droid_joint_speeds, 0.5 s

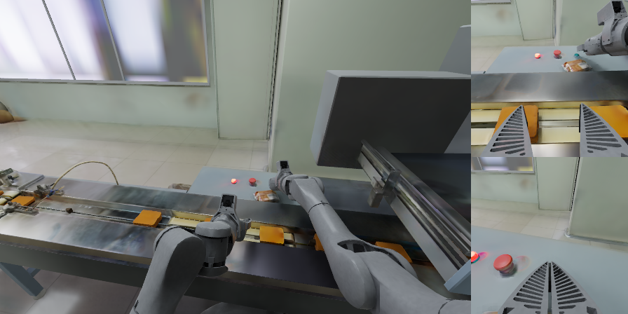R joints -42 2 -4 -64 0 -36 0, 668 -161 44, 83 7 -55, 8 -100 0, 1. L joints 81 4 25 -137 -33 72 45, 360 33 98, 75 -11 -65, -15 -99 0, 99. Base. Camera -120 25 640, 86 1 -50, 0 -100 0

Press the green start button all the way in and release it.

[-0.35, -0.02, 0.00, -0.97, -0.01, -0.61, 0.00, 0.51, 0.00, 0.00, 0.00, 0.00, 0.00, 0.00, 0.00, 0.17, 0.000, 0.000, 0.000]
